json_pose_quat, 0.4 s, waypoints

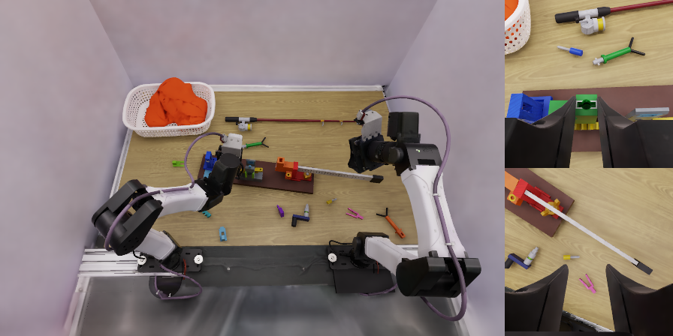R 248 -279 216, 58 27 -77, 42 -91 1, 43. L 330 105 114, 94 -15 -31, -17 -98 -5, 24. Camera -183 49 938, 49 -1 -87, -1 -100 1
{"right": {"position": [0.248, -0.279, 0.216], "rotation": [0.071, -0.917, -0.204, -0.334], "gripper": 0.043}, "left": {"position": [0.330, 0.105, 0.114], "rotation": [0.031, 0.805, -0.084, 0.586], "gripper": 0.024}}

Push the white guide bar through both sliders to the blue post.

{"right": {"position": [0.248, -0.278, 0.216], "rotation": [0.072, -0.917, -0.204, -0.334]}, "left": {"position": [0.336, 0.106, 0.118], "rotation": [0.044, 0.790, -0.056, 0.608], "gripper": 0.000}}
